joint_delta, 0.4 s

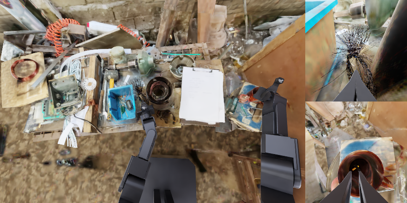R joints -58 28 24 -23 -37 -9 45, 653 -509 119, 51 -25 -82, -44 -90 1, 12. L joints 23 3 -19 58 13 35 -8, 591 170 35, 89 29 -34, 31 -95 1, 0. Camera 374 99 885, 25 1 -97, 4 -100 0

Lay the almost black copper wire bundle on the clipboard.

R539536488375493465557499 L447481453582503537449500
